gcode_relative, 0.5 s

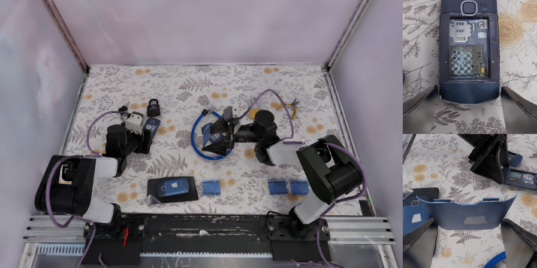R 254 -1 175, -1 100 0, 100 1 0, 58. L 336 244 39, 82 -29 -50, -33 -95 1, 57. Camera -176 -5 950, 50 2 -86, 1 -100 -2

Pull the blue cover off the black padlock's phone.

T1 G91 G1 X-0.5 Y-0.2 Z-1.5 A-0.1 B-0.1 C0.1 S16.5
T2 G91 G1 X-0.2 Y1.1 Z-0.3 A0.2 B0.0 C0.4 S15.8
